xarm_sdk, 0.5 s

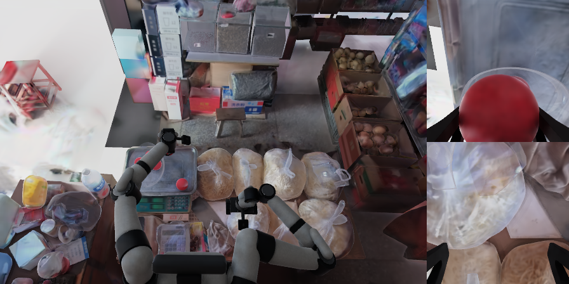R 307 -188 175, 2 -2 -100, -1 100 -2, 89. L 599 169 241, 8 15 -99, -99 -12 -9, 55. Camera -122 -46 1345, 57 -1 -82, 1 -100 2
right.set_servo_cartesian([306.8, -188.1, 175.5, -178.7, 1.3, -179.6])
right.set_gripper_position(844)
left.set_servo_cartesian([598.6, 169.2, 240.8, -174.5, 8.0, -82.1])
left.set_gripper_position(519)

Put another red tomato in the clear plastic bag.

left.set_servo_cartesian([563.8, 231.0, 245.8, -177.6, 10.6, -74.1])
left.set_gripper_position(497)
